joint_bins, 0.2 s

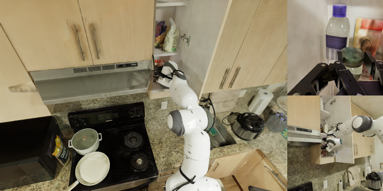R joints -16 26 15 -80 106 167 65, 870 -71 767, 96 20 -20, 21 -98 2, 41. Camera -218 289 1463, 74 -16 -65, -21 -98 0

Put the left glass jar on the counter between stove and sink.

127 124 128 124 136 128 117 1
